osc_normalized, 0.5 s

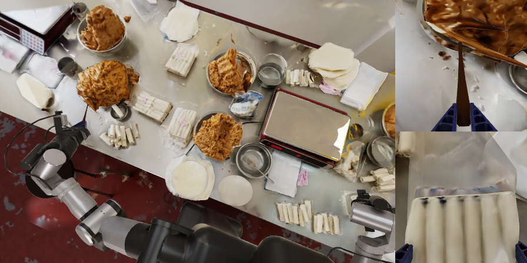R 335 -524 65, 24 -55 -80, -91 -40 1, 93. L 234 763 107, 71 30 -64, 40 -91 1, 15. Camera 197 198 992, 20 8 -98, 36 -93 0

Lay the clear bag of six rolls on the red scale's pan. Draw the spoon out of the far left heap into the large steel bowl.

[0.095, 0.126, 0.408, 0.001, 0.006, -0.009, -0.57, -0.366, -0.163, 0.251, -0.003, 0.001, 0.004, 1.00]
